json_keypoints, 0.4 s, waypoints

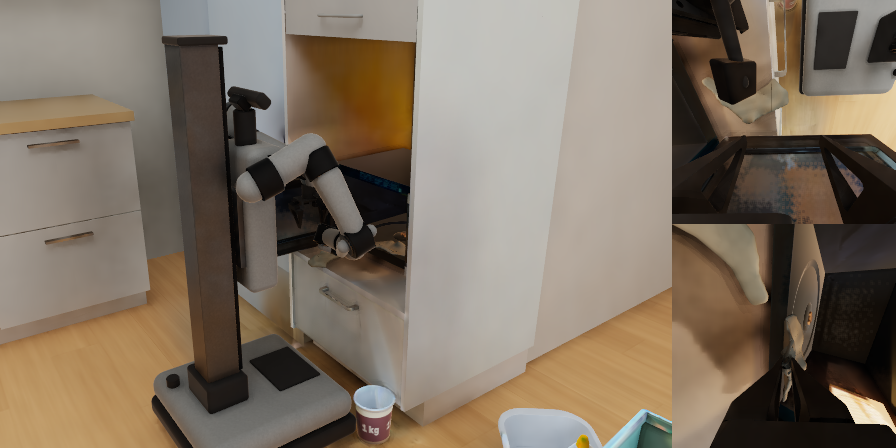R 449 33 77, 88 21 -44, 43 8 90, 11. L 302 167 152, 0 -3 -100, -100 3 0, 89. Camera -739 -1424 840, 55 76 -34, 81 -58 0
{"right": {"points": [343.5, 8.1, 129.4, 441.9, 31.4, 63.0, 455.3, 34.0, 91.0]}, "left": {"points": [302.2, 170.2, 271.9, 247.1, 168.8, 152.2, 356.1, 165.6, 151.7]}}

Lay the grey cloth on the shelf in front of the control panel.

{"right": {"points": [263.4, -116.0, 120.2, 360.0, -94.9, 51.4, 369.7, -92.6, 68.7]}}
